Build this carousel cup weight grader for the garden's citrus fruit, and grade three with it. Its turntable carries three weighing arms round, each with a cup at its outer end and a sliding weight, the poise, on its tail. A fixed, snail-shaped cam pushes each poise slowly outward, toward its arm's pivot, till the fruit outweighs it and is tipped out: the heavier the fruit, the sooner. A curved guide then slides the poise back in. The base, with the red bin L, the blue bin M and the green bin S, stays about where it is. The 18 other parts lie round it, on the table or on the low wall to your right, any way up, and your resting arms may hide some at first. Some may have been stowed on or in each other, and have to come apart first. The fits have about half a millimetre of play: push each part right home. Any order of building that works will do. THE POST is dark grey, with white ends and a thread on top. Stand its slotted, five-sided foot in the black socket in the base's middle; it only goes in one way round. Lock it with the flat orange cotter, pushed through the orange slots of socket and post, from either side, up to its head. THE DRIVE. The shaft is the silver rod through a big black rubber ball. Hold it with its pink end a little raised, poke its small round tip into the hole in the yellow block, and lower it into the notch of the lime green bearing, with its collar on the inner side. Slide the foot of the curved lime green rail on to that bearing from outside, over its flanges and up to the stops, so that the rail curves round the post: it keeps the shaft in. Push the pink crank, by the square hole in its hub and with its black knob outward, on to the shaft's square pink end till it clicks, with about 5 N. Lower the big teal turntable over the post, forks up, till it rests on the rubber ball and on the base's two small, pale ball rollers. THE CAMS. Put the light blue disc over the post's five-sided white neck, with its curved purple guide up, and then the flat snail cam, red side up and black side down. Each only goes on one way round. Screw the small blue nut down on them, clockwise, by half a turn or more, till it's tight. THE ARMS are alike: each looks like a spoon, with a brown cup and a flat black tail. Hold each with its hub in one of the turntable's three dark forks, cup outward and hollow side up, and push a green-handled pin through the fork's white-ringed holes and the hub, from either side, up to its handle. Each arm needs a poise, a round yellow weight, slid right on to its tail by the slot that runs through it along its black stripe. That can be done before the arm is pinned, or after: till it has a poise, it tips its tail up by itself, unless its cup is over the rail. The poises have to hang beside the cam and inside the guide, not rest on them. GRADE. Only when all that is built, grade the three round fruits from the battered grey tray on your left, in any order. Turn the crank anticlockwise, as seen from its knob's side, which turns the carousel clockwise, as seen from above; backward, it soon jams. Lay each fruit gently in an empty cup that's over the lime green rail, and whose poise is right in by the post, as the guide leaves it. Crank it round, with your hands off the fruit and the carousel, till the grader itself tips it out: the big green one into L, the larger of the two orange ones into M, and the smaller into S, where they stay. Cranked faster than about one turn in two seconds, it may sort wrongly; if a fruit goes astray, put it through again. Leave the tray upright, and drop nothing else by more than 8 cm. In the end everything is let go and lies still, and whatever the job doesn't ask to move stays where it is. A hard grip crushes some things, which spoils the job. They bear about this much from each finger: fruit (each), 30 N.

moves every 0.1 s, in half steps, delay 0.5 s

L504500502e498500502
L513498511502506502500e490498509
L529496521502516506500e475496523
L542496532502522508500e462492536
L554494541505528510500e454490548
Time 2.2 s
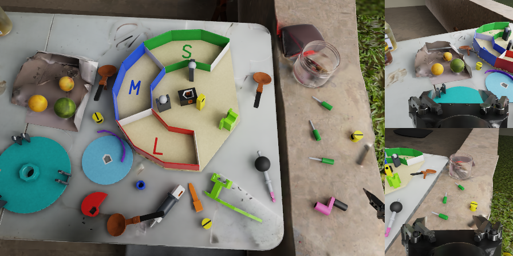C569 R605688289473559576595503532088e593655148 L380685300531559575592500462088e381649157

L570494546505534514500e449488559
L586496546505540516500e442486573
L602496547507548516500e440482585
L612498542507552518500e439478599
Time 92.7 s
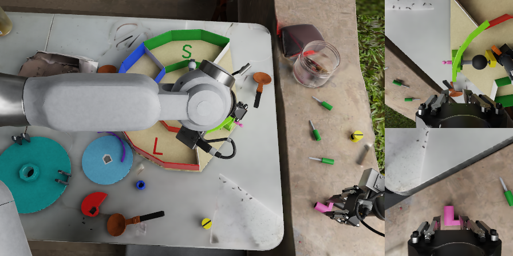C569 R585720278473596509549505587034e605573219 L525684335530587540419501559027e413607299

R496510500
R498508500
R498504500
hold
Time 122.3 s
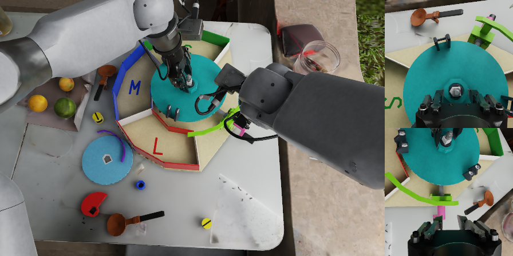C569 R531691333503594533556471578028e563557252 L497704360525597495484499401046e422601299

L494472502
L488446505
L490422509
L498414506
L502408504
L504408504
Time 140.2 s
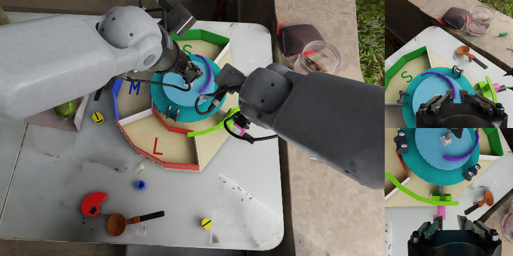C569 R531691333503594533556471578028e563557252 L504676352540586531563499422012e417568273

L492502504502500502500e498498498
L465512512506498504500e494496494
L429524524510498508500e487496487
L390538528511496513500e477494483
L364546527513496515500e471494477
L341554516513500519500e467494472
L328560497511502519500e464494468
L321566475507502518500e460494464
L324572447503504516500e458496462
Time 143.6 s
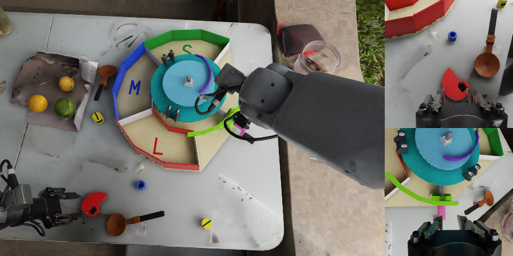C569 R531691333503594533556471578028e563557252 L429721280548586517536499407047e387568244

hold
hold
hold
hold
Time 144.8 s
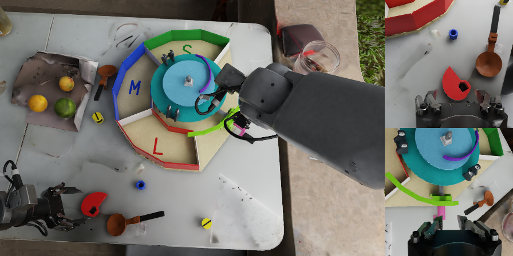C569 R531691333503594533556471578028e563557252 L430723280546587518537500407072e387570245

L506510502
L504508502
L502504502
hold
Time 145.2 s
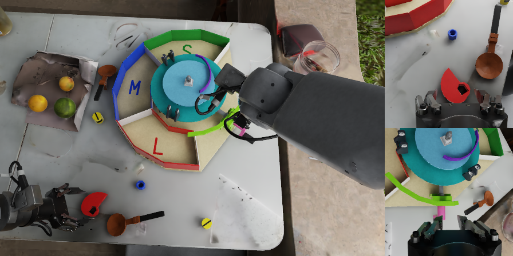C569 R531691333503594533556471578028e563557252 L431725280546587518537500407072e385571247

hold
hold
L500500502500500500460
L500500502500500500460
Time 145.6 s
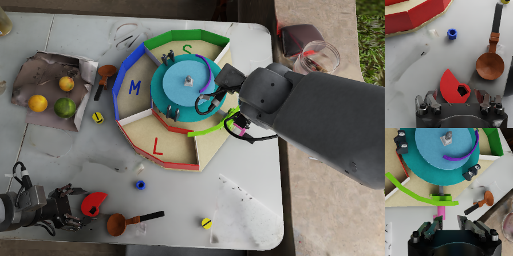C569 R531691333503594533556471578028e563557252 L432727281546587518537499407072e384573248

L500500500500500500460
L500500500500500500460
L500500500500500500460
L500500500500500500460
hold
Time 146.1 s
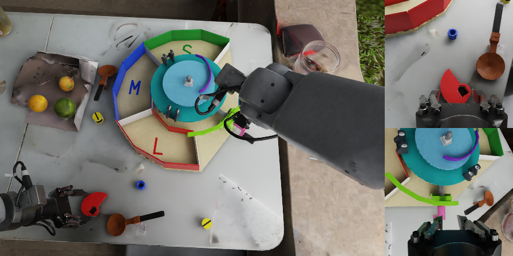C569 R531691333503594533556471578028e563557252 L432727281546587518537500407060e384573248

hold
hold
hold
L500468500
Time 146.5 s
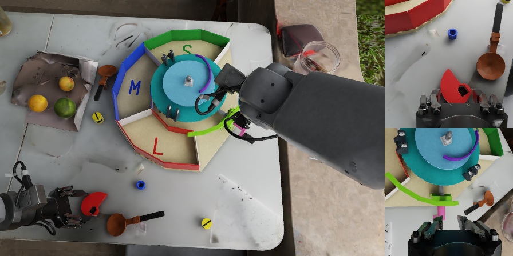C569 R531691333503594533556471578028e563557252 L432727281546587518537500407059e385572247

L500434500
L498416504
L498416502
L498418504
L496418504
L496450504
L496484504
hold
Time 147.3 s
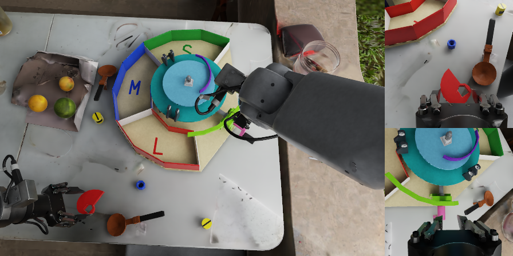C569 R531691333503594533556471578028e563557252 L433714281547587517536499407059e394563239

hold
hold
L498500508e502500502
L493500528504496504490e503500510
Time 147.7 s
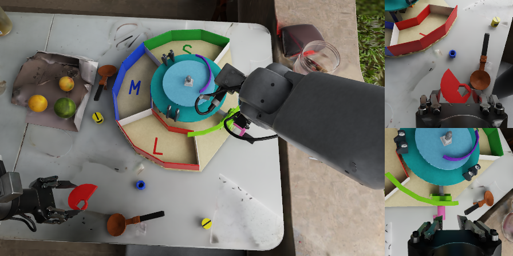C569 R531691333503594533556471578028e563557252 L432702281546587518536500407059e404555228

L485500559508492508490e505500518
L484498585509490512490e504502530
L484494611511488515490e504504540
L491490630513488513490e506506548
L503484644515486513490e507510556
L518480653517484511490e507512560
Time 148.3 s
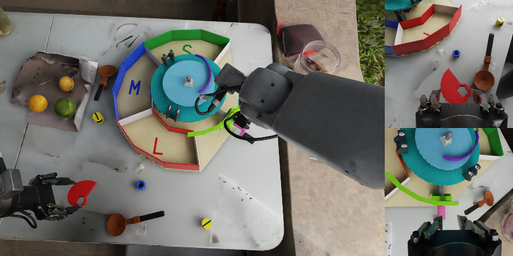C569 R531691333503594533556471578028e563557252 L431702285544587520539502408059e404555229

L542474654518484507490e509516565
L563472649514482503490e509520569
L583470638512482501490e509522569
L600468623510482497490e509526569
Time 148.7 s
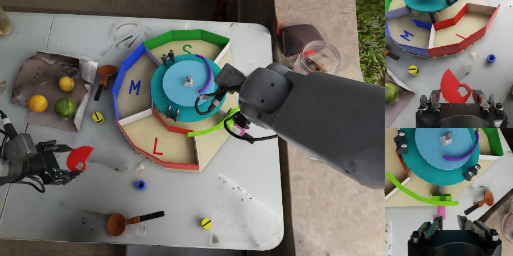C569 R531691333503594533556471578028e563557252 L428700308533589532548513413059e405556237

L617468602505484490490e509528567
L626470580501484488490e507532564
L629470561497486486490e507534560
L632474539493488484490e507534556
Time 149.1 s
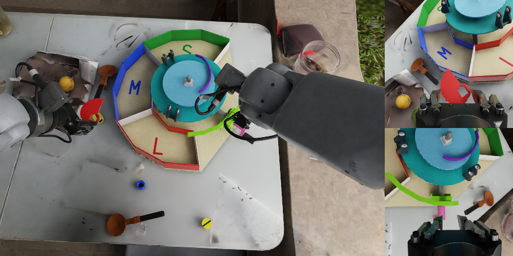C569 R531691333503594533556471578028e563557252 L436695339522586545560524424059e407559250

L625474524491490484490e507534550
L618474508487494485490e506532544
L600476501487496485490e504528538
L584478498491496488490e504524530
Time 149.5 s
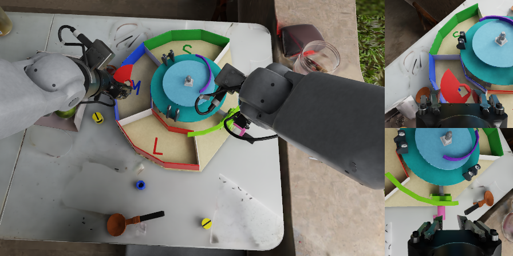C569 R531691333503594533556471578028e563557252 L458690358520584550572521434059e408565263

L560484495492498492490e503518522
L538488494494500494490e501510512
L514494499e500504504
L504498500
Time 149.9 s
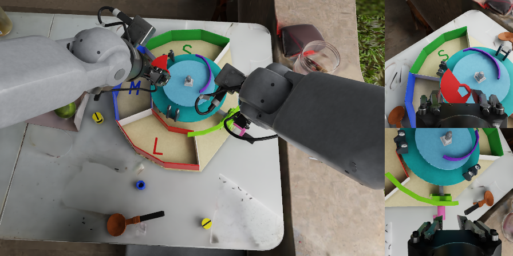C569 R531691333503594533556471578028e563557252 L478686361525586545578510439059e409571272

hold
hold
hold
hold
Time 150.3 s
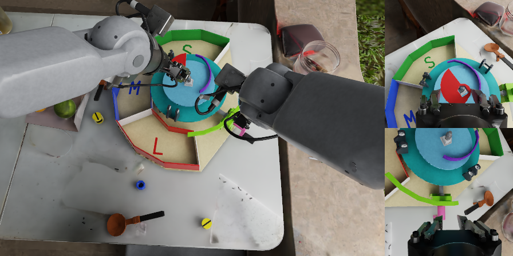C569 R531691333503594533556471578028e563557252 L491682360530587540580500440059e410574276

L506514506e509504510
L515538517e527512525
L517546519e531514530
L505530510e517510517
L500508504
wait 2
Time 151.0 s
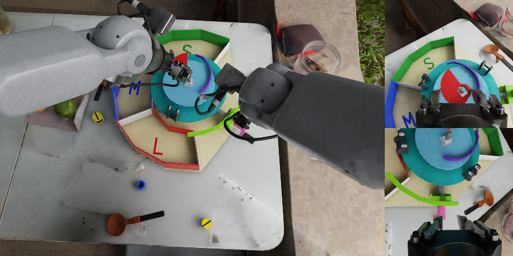C569 R531691333503594533556471578028e563557252 L493684361530586540580500440059e411575277

hold
L498502502500504502490
L498504502500508504490
L498502502
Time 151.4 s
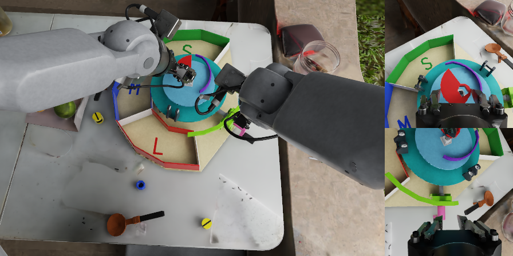C569 R531691333503594533556471578028e563557252 L495688363530587540580500440059e414576281

Le508494498
L500506500e512494499
L500508500
L498510500
L498508498
L498510498
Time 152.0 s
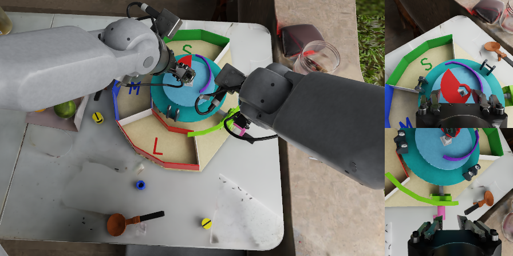C569 R531691333503594533556471578028e563557252 L494689363530587539578501437059e415577281

L500510498
L500514498e512496501
L500510498e512494501
L498508498
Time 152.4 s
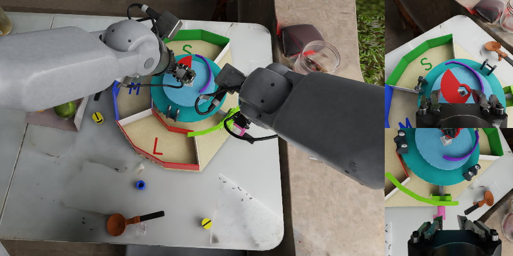C569 R531691333503594533556471578028e563557252 L494690363530587539578501437059e416576281

L498508500
L500512498
L500510498
L498510498
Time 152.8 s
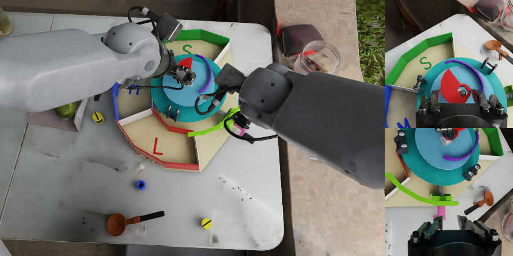C569 R531691333503594533556471578028e563557252 L494692363530587539578501437059e417576282

L498510498
L498512498
L500510498
L500510498
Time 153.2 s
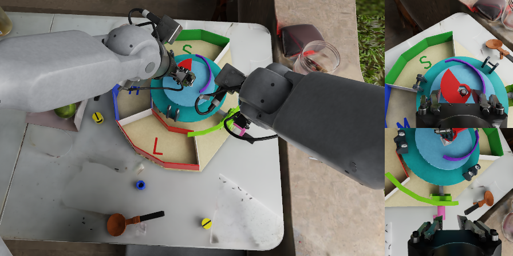C569 R531691333503594533556471578028e563557252 L494693363530587539578501437059e418576282

L500512498
L498514498
L498510498
L498510498
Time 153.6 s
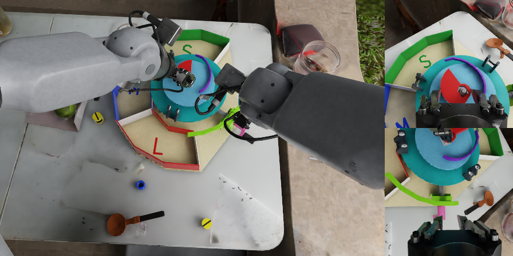C569 R531691333503594533556471578028e563557252 L494695363530587539578501437059e418577283

L500510500
L498512498
L498508498
L498504498
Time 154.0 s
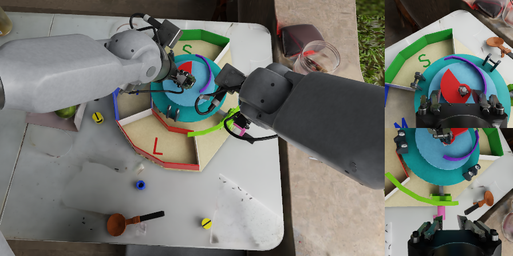C569 R531691333503594533556471578028e563557252 L494697363530587539578501437059e418578283

hold
hold
L500502500500500500514
L500502500500500500508
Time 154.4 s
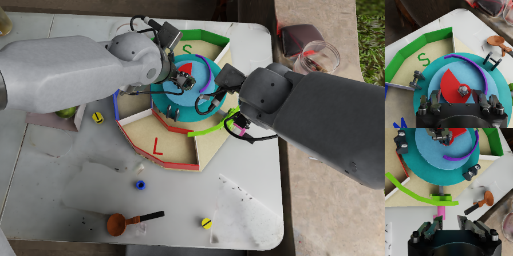C569 R531691333503594533556471578028e563557252 L494698363530587539578501437059e418579284

L500502500500500500506
hold
hold
hold
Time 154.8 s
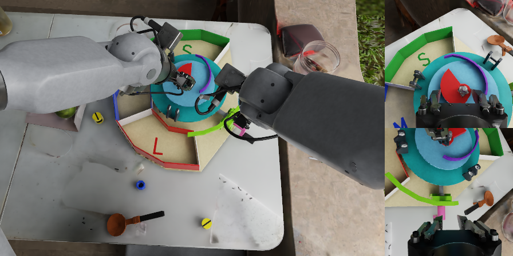C569 R531691333503594533556471578028e563557252 L494698363530587539578501437059e418579284

L493476490
L485452479
L491424490
L498414498
L506406504
L506404506
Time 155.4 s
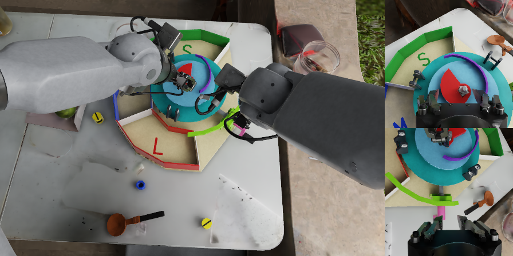C569 R531691333503594533556471578028e563557252 L494698362530587539578501437067e418578283

L506438506e510472470
L504472506e513482485
hold
hold
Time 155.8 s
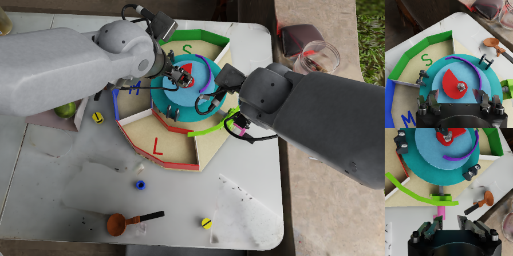C569 R531691333503594533556471578028e563557252 L492688360529588538578501437067e415573277

hold
hold
hold
hold
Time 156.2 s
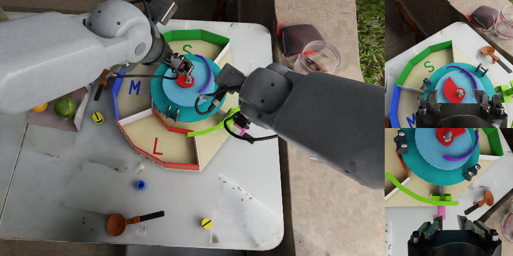C569 R531691333503594533556471578028e563557252 L492676360530587539578501437067e416568272

hold
L499504490500504502500e502498498
L494516466500514508500e501492490
L483532431499526518500e501484480
L471546400495538524500e500478470
L456556376492544530500e500476462
L441560365490546532500e498474460
L435556361486544531500e498476460
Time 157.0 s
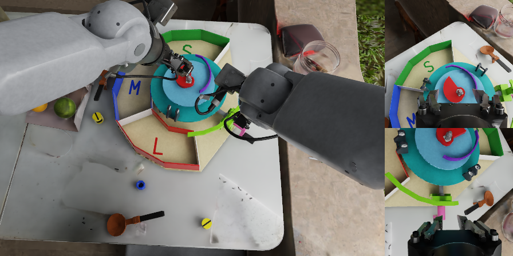C569 R531691333503594533556471578028e563557252 L492676359530587538576502435067e416567271

L430548376487538527500e498480462
L441534401489530521500e498484470
L461520438493516514500e499490480
L483508475498506506500e498496492
